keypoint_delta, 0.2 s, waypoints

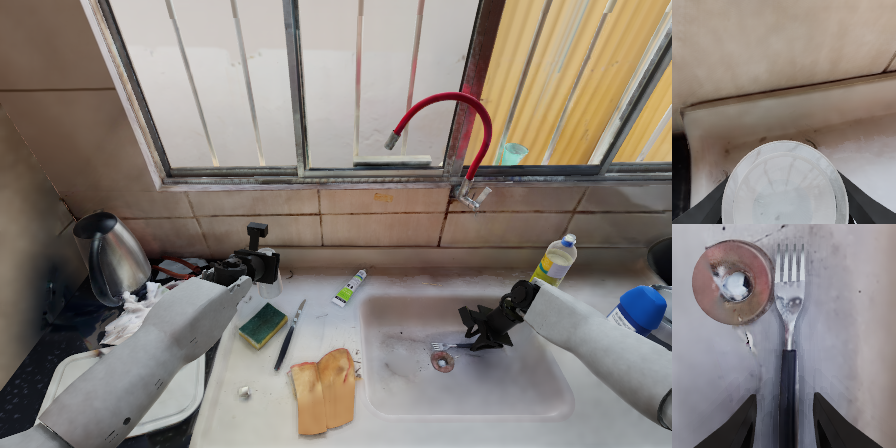R 370 814 484, -42 91 -1, -1 0 100, 35. L -177 626 602, 15 58 80, 98 1 -19, 56. Base. Camera 843, 0 64 77, 100 0 0

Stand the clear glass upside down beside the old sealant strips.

R495508501500499496499499505 L500500500535500493469500507 B500500500
